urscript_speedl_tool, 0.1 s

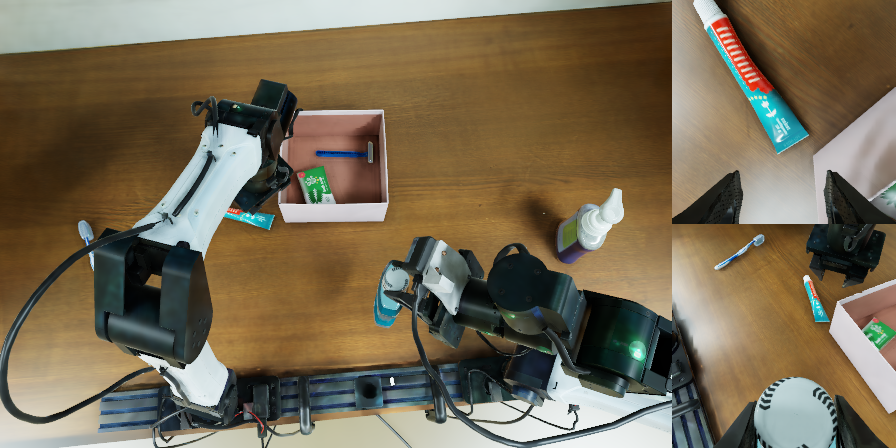R 69 598 133, -78 52 36, 41 0 91, 34. L -148 756 323, -19 98 7, 70 9 71, 40. Camera 865, -1 94 33, 100 1 0

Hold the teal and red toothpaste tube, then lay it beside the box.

speedl(in_tool([0.061, -0.003, -0.041, 0.00, -0.09, -0.02]), a=5) # right
rq_move(182) # right
speedl(in_tool([0.030, -0.019, 0.054, 0.09, 0.28, -1.31]), a=5) # left
rq_move(149) # left
